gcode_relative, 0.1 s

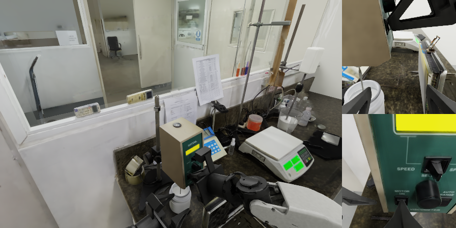R 527 -8 252, 67 56 -50, 64 -77 0, 0. L 488 36 177, 63 -77 0, -77 -63 0, 67. Base. Camera 150 59 690, 88 0 -48, 0 -100 0

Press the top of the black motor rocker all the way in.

T1 G91 G1 X-1.2 Y-0.3 Z-2.5 A-0.3 B0.3 C0.1 S0.0
T2 G91 G1 X0.0 Y0.0 Z0.0 A0.0 B0.0 C0.0 S67.9
